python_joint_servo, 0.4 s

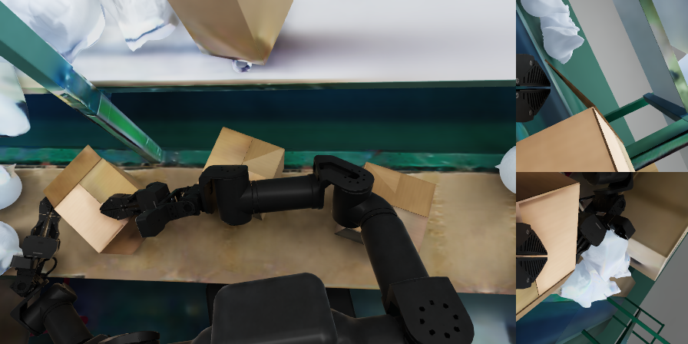R joints -60 -4 84 -91 -23 16 12, 350 375 209, 10 95 -30, 85 8 52, 2. L joints 4 39 26 -48 29 -49 -57, 433 555 134, 95 -31 3, -27 -86 -44, 3. Camera 150 -30 1043, 26 2 -96, -16 -99 -6
right.servo_j([-1.049, -0.076, 1.470, -1.593, -0.395, 0.286, 0.206])
right.gripper.move(0.002)
left.servo_j([0.063, 0.676, 0.454, -0.839, 0.504, -0.858, -0.999])
left.gripper.move(0.003)

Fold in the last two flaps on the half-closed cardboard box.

right.gripper.move(0.003)
left.servo_j([0.043, 0.671, 0.436, -0.843, 0.503, -0.833, -1.001])
